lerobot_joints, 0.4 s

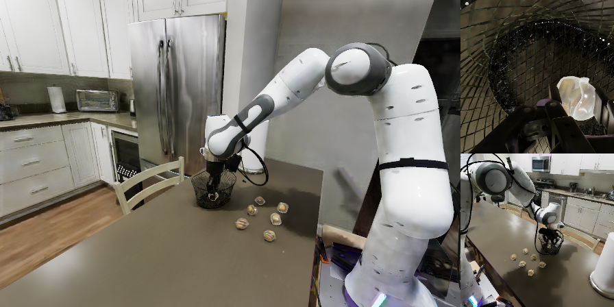R joints -15 21 8 -117 -3 138 -19, 591 -77 27, 0 1 -100, -25 97 1, 32. Camera 224 558 483, 40 -85 -33, -89 -45 7
{"j1.pos": -15.0, "j2.pos": 21.2, "j3.pos": 7.6, "j4.pos": -116.7, "j5.pos": -3.3, "j6.pos": 137.7, "j7.pos": -19.2, "grip.pos": 36}

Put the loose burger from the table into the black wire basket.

{"j1.pos": -15.0, "j2.pos": 20.7, "j3.pos": 7.6, "j4.pos": -116.6, "j5.pos": -3.2, "j6.pos": 137.1, "j7.pos": -19.3, "grip.pos": 53}
